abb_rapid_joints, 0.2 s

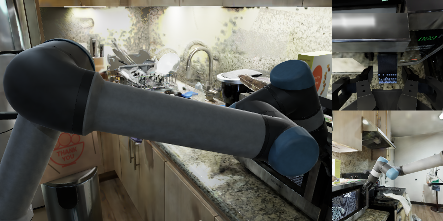R joints -191 -63 77 -135 -80 -15, 803 17 208, 52 6 -85, 11 -99 0, 52. Camera 262 -442 580, 27 89 -36, 96 -29 0
MoveAbsJ [-191.4,-62.9,77.1,-134.8,-80.5,-15.2], vmax, fine, tool0;
g_MoveTo 51.5;

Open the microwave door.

g_MoveTo 11.7;
